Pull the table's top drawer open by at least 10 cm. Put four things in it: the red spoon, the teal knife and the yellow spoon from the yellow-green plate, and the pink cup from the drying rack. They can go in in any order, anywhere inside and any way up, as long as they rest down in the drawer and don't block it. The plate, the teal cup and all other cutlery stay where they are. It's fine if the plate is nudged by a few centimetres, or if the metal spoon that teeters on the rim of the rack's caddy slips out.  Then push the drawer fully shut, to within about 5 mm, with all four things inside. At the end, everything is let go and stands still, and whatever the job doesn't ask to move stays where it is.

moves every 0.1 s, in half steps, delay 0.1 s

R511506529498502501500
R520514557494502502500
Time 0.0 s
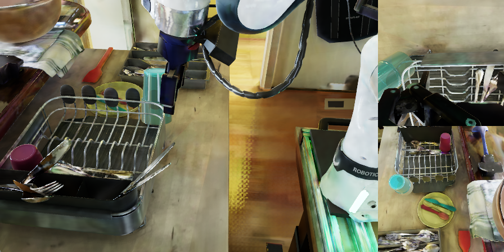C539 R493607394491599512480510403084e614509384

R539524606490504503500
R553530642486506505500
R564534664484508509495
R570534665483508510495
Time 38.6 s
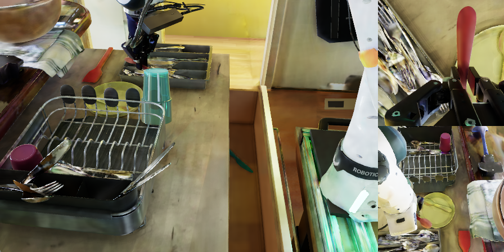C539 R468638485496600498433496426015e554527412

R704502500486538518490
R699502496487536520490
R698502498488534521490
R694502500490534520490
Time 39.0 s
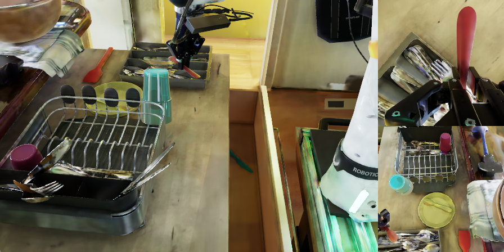C539 R500641488490599494419488443015e571517411

R692500504490534520490
R686504506492534519490
R682510510493534520490
R649538509494530519490
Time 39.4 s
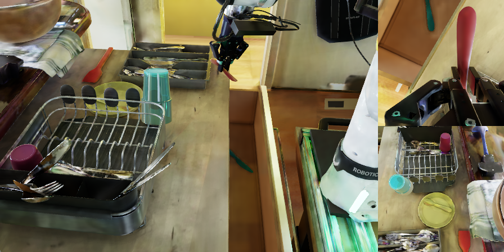C539 R532644489482598490410480461015e585512409

R616566509497528520490
R563598501500520517490
R526624498504514512490
R496634488504502509490
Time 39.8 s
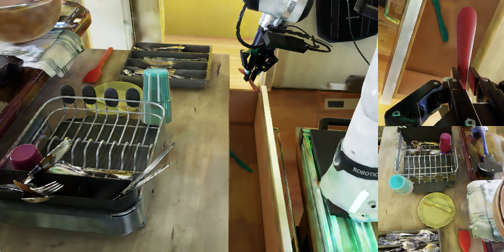C539 R550654487470595490408469476015e589512411

R478636481506492508490
R464628479512476509490
R457616482517464512490
R450604490524446515490
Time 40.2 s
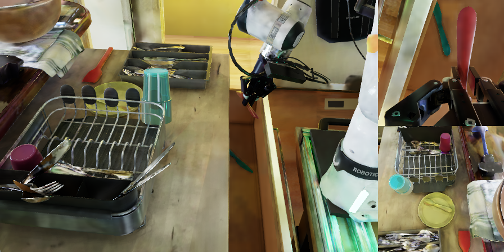C539 R548673478466593490411464472015e577517419

R445596496530432517490
R447594499531428515490
R447596499530428513490
R452598496518450504490
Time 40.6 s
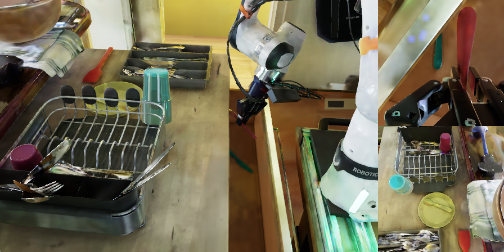C539 R543686471463592489427464441015e567525425

R455600493508468497490
R464600492494494482490
R470600490486512471490
R478590491484520465490
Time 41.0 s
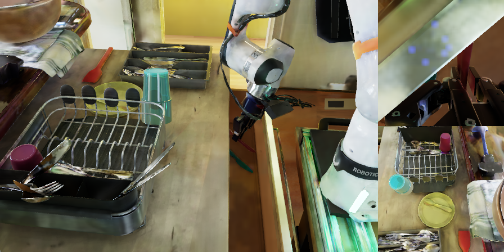C539 R541699465469594484436467431015e559533430

R485580494484520465490
R493566498489518471490
R500556503491516474490
R498540514495512484490
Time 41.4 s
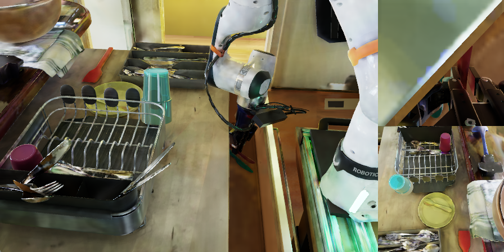C539 R542708460485596477424474440015e550541430

R493528520498506491490
R485518524
R481514524
R479512523
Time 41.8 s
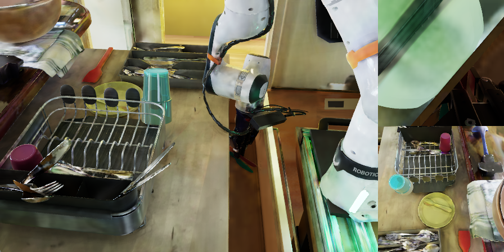C539 R544711459490597476421477443015e547544430

R481512522
R483512518
R490510510
R495508504
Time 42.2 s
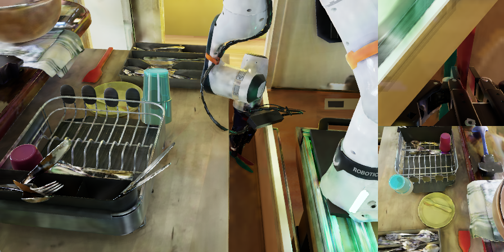C539 R542712462489597477421478443015e547545430

hold
hold
R498496497
R498494497
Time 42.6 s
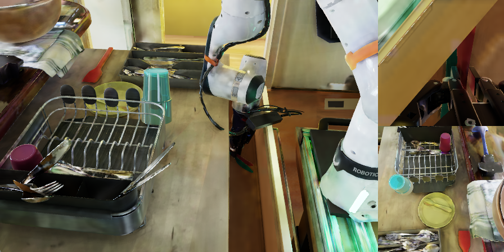C539 R541713462490597477421478443015e546546430

R498494497
R498494497
R498494497
R498494497
R498494497
R499494498
R499494498
R499496498
R502496499
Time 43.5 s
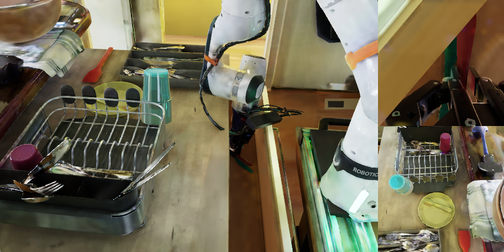C539 R541713462489597477421477443015e546546430

R503498498
R503498498
R505500496
R503500498
R503498498
hold
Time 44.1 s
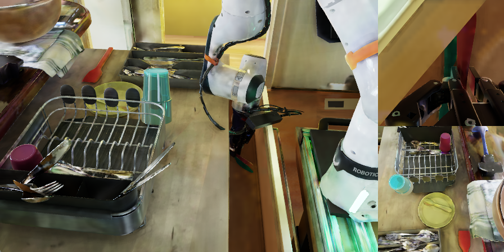C539 R541713462489597477421477443015e546546430

hold
hold
hold
hold
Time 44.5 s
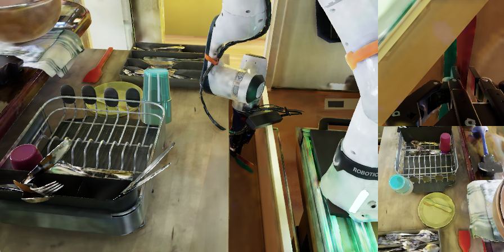C539 R541712462489597476421477443015e546545430

hold
R500502500500500500514
R500500500500500500510
R500484510506488511510
R499468518510476520500
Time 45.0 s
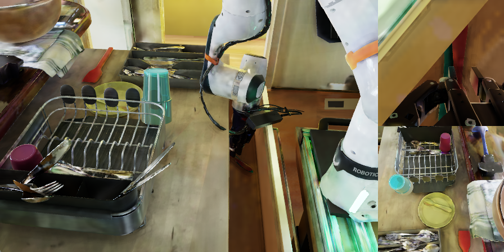C539 R541712462489597476421477443024e547545430

R497436537519460533500
R494412549525450544500
R499390556528454541500
R505378556526464535500
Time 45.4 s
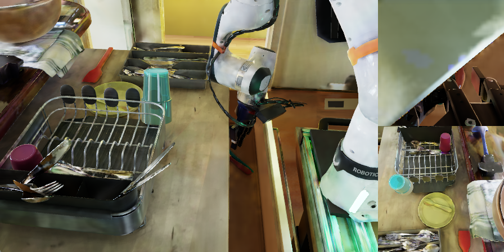C539 R542705468480596481438473427025e553539431

R511374554518478521500
R517374550512488509500
R519376548505498496500
R517378547500510490500
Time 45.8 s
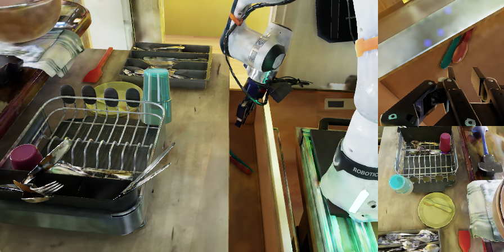C539 R545688478473595487449475418025e566527428

R505374544499512488500
R493368540499512488500
R476352538503508490500
R463338537504504492500
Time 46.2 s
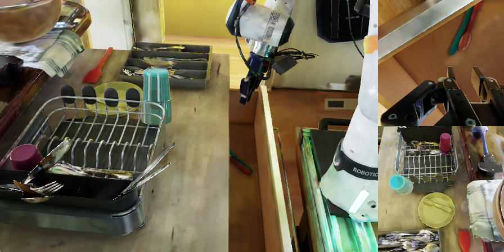C539 R548669486480597488444478420025e576518419

R426340528506502495500
R393346520506500495500
R351380504508498494500
R321412491508496491500
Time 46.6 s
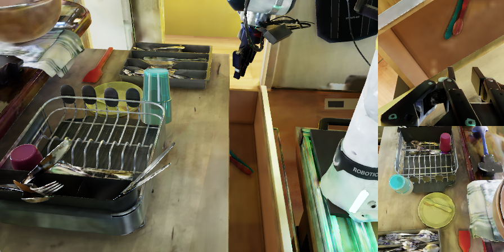C539 R539647489484598490443482420025e587512410

R301444481507496490507
R293464477508496487507
R292480478506496485508
R291490481508496484500
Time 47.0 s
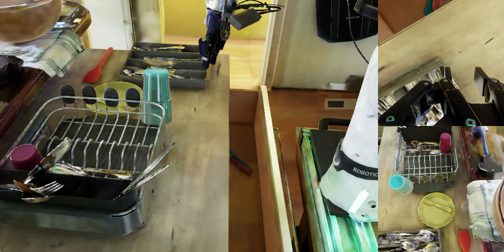C539 R513636483487599493444487418033e584511406

R288504480508496484500
R287514479506496485500
R287528471506496485500
R288540466505496486500
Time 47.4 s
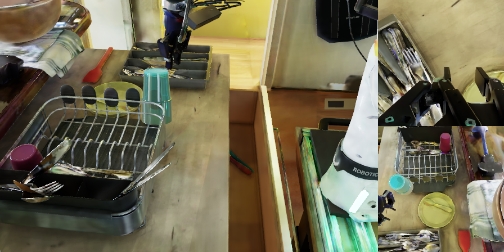C539 R485633477492600496444492417035e570516407

R291556461506494488500
R293568457506494488500
R318586463506496491500
R340598469504496492500
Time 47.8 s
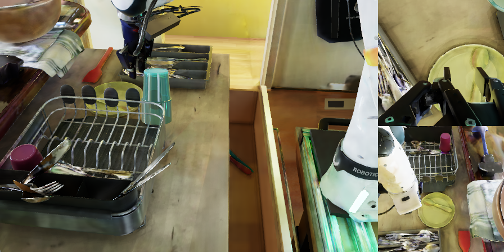C539 R459638469497600498445497416035e553526408

R380604482502496493500
R408602491
R434574495
R451548494
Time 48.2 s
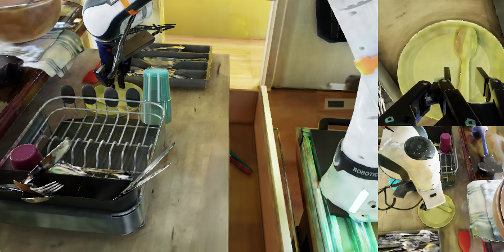C539 R445650467500600500446501416035e541538409

R460526490
R467516489
R470514487
R473516487
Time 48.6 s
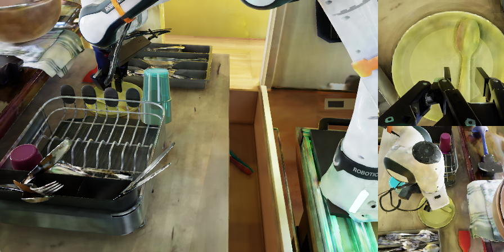C539 R443652468501600501446501416035e538542409

R475518486
R480514490
R488510494
R494502499
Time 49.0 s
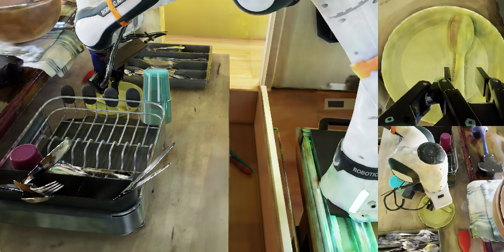C539 R440655466501600500447501415035e537544410

hold
R503494500
R503494498
R503496498
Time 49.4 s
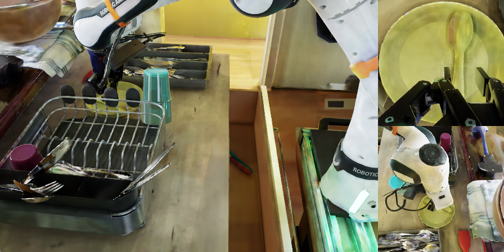C539 R439655466501600500447500415035e536545410

R504498495
R505498496
R505498496
R503498498
R503498498
R502512499
R498526501500502500500
R500538503
R498546504
R496550505
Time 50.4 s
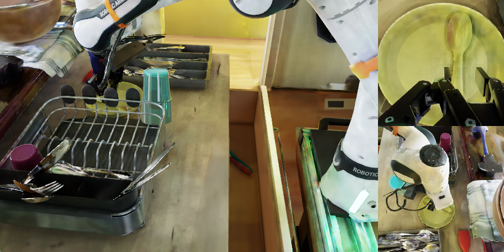C539 R440657466501600499447500415035e536546410

R493550508
R490538510
R487526512504500505500
R488516511505500506465
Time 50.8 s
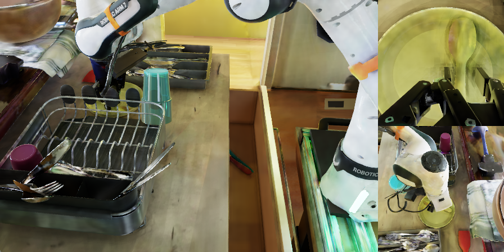C539 R441662465503600498446500416035e535548411

R490512510505500506465
R490512507504500505468
R493512508504500505477
R493512508504500505485
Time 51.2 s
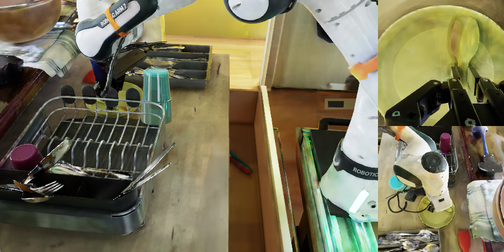C539 R441662465502600498446500416015e534548411

R493512508504500505485
R493492508504500505485
R495474506
R498430504
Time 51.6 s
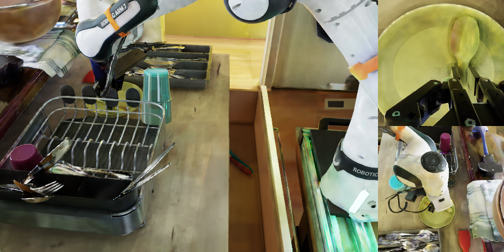C539 R440662466501600499446500416015e535548411

R501386504
R535362514500506503490
R571354525498512501490
R632392547496522501490
